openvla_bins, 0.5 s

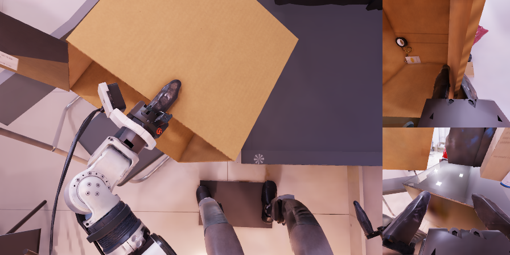R 455 181 717, -33 -88 34, 94 -35 0, 79. L -28 -69 496, 58 -74 34, 38 -12 -92, 4. Camera 846, -3 -9 -100

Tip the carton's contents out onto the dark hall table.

128 128 128 128 128 128 255 131 91 104 104 176 85 0
